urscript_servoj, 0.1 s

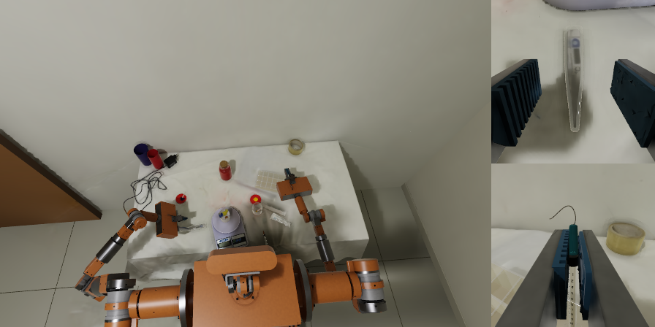R joints 105 -81 -99 -88 9 22 3, 612 -258 114, 97 13 -18, 14 -99 0, 5. L joints -99 -51 122 -122 -60 76 38, 388 283 65, 9 -57 -82, -99 -13 -1, 46. Camera -94 -11 1376, 52 -2 -85, -8 -100 -2
servoj([1.8389, -1.4075, -1.7344, -1.5298, 0.1503, 0.3815, 0.0549]) # right
rq_move(239) # right
servoj([-1.7249, -0.8849, 2.1230, -2.1351, -1.0446, 1.3221, 0.6631]) # left
rq_move(122) # left

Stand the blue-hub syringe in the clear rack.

servoj([1.8344, -1.4069, -1.7376, -1.5156, 0.1492, 0.3616, 0.0564]) # right
rq_move(191) # right
rq_move(121) # left
